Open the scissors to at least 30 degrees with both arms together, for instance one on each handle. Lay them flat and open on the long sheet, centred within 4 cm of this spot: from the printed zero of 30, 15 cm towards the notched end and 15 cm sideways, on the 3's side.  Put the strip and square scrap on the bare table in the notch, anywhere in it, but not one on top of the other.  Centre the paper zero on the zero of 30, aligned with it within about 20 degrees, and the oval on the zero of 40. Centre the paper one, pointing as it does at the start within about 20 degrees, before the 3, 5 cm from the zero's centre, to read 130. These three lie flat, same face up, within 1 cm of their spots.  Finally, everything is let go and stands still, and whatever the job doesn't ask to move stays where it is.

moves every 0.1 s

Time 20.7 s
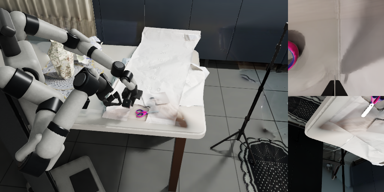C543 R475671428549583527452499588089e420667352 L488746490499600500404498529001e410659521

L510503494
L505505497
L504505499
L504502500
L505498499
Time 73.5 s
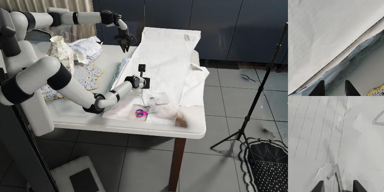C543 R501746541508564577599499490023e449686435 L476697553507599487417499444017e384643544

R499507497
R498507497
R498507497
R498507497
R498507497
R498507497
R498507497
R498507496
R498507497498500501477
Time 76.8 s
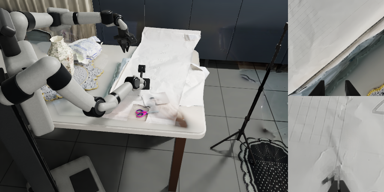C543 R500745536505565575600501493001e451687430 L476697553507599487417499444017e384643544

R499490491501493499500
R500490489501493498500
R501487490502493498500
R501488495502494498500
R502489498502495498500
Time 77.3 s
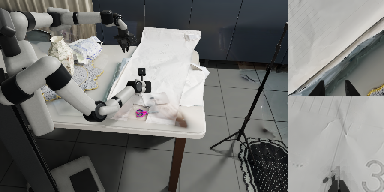C543 R499745529497566575600502502001e453686423 L476697553507599487417499444017e384643544

R502491504502496498500
R504494506501498498500
R504494507
R502491507502499498500
R502489507502498498500
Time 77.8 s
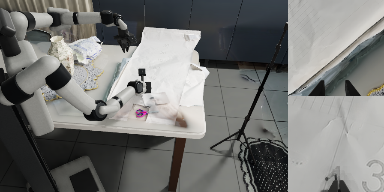C543 R499746529495566575600502505001e453686424 L476697553507599487417499444017e384643544

R502490506
R503490506
R503489506
R502491505
R501496502
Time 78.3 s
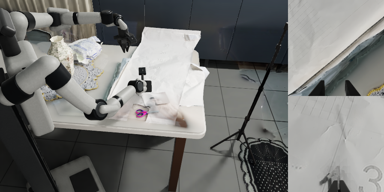C543 R500744530496566575600500506001e453685424 L476697553507599487417499444017e384643544

R500498501
R500498501
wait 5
R500501500
R500502500
R501504502
R502504504
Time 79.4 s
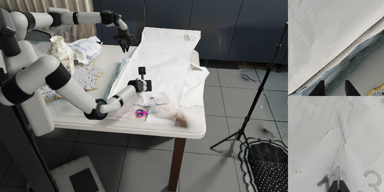C543 R500744531496565576600499506001e453685425 L476697553507599487417499444017e384643544

R503504503
R504503502
R502504501
R501505501
R501505500
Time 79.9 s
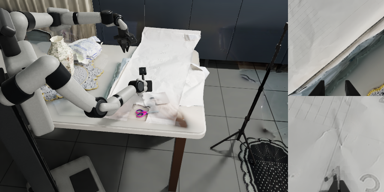C543 R501746532496565576600499506001e453685427 L476697553507599487417499444017e384643545

R500505499
R500503499
R500502499
R500502499
R500502499
R500502499
hold
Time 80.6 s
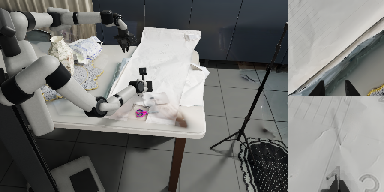C543 R501746533496565576600499506001e453685428 L476697553507599487417499444017e384643545

hold
hold
R500501499500501500514
R500501499500501500509
R500500500500500500506
hold
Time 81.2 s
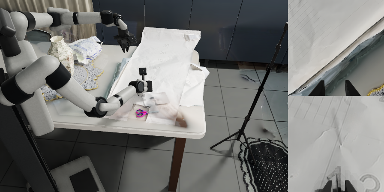C543 R501746533496565576600500506009e453685428 L476697553507599487417499444017e384643545

hold
hold
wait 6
R500495500
R500490500
R499480497
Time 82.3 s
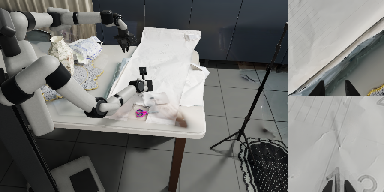C543 R501744532496564576600500506009e454684426 L476697553507599487417499444017e384643544

R499472494 Le501488498
R500475490499496498510 Le501485498
R500484487497492496510 L501497502
R497492480493483494506 L503498499500498499500
R496492476491476492500 L502504492499497500500
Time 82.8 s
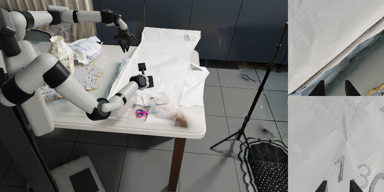C543 R500734526487569571597495522018e458678419 L476697553507599487418499443017e385641544

R500490466489470488500 L505510480497493500500
R502493457487466486500 L508514469495490500500e512498493
R502498451485465486500 L510524451493487501500e518506490
R502499450485465486500 L512526446492483502500
R500498452489465485500 L515527441491480501500
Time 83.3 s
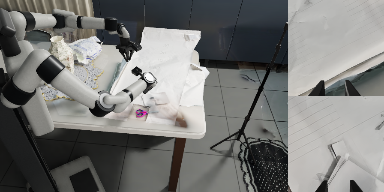C543 R501731506472586542563484576018e463665412 L481705537512597481436493424017e391646540

R500499452493465484500 L515532435489479501500
R501502449497465483500 L513536433490482501500
R501504448500465482500 L512537434492485500500
R500504449502466481500 L512538433492485500500
R500503452503467482500 L512539433491484500500
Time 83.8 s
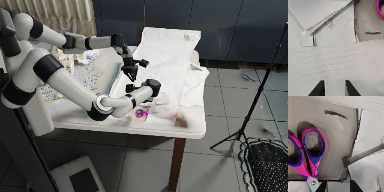C543 R502731482482595526500474597018e464659402 L490720509523593473465482408017e402671527

R498504461502471485500 L510537437491484500500
R500505468502475487500 L509534442492484500500
R498508481502483492500 L509534452494488500500
R497513489502490496500 L505536454494494502500
R495518497501495498500 L505526471497499501500
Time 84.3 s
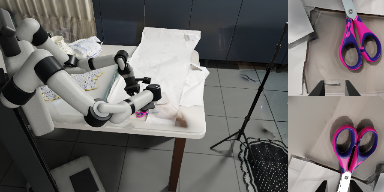C543 R503735470491597523464475590018e463660396 L495736489530590469485473405017e405689510

R494518502 L507515485e506493499
R496510503 L505506491e505490504
R497502505 L500501493
R500499502 L499499497
R501498502 L499500496
